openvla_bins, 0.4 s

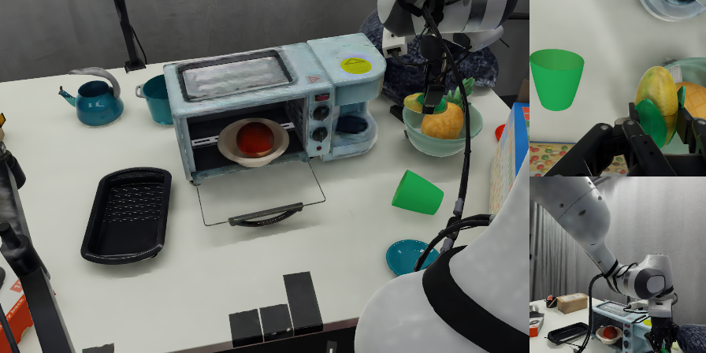R 317 -145 929, 8 65 76, 21 -75 62, 38. Camera 722, -4 -72 -69

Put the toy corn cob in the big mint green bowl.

144 125 140 133 129 129 1
